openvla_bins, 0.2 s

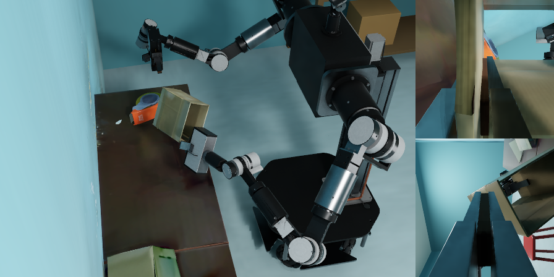R -181 -257 2037, 19 72 -67, -2 68 73, 0. L -94 -2 1949, -56 -35 75, 27 -93 -23, 2. Base. Camera 1516, 0 -72 -69

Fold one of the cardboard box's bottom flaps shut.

126 129 117 124 130 127 0 125 131 120 143 151 126 0 128 128 128
